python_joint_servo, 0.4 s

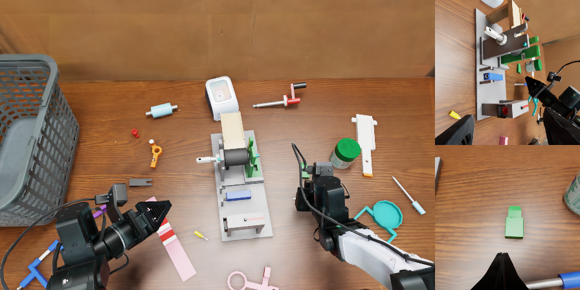R joints 10 80 20 17 8 9, 330 -215 60, 75 0 -66, -3 -100 -3, 0. L joints 16 38 30 -37 51 -31, 219 169 203, 62 -64 -45, 4 -54 84, 60. Camera 20 36 866, 48 0 -88, -2 -100 -1
right.servo_j([0.177, 1.397, 0.349, 0.291, 0.137, 0.158])
right.gripper.move(0.000)
left.servo_j([0.271, 0.668, 0.519, -0.651, 0.898, -0.549])
left.gripper.move(0.060)

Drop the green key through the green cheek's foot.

right.servo_j([0.170, 1.414, 0.347, 0.286, 0.176, 0.156])
left.gripper.move(0.059)
